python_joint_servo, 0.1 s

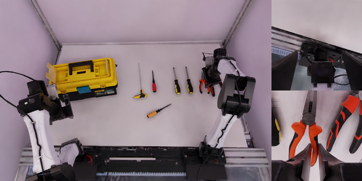R joints -11 113 82 -44 -4 -18, 386 -384 54, 26 1 -97, 12 -99 2, 14. L joints 22 53 62 -80 1 4, 131 360 196, 32 10 -94, 31 -95 0, 88. Camera -172 -7 975, 50 3 -87, 1 -100 -3
right.servo_j([-0.200, 1.978, 1.432, -0.774, -0.063, -0.306])
right.gripper.move(0.014)
left.servo_j([0.382, 0.923, 1.080, -1.394, 0.012, 0.067])
left.gripper.move(0.088)

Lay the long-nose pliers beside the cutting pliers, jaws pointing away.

right.servo_j([-0.207, 2.024, 1.409, -0.649, -0.134, -0.378])
right.gripper.move(0.000)
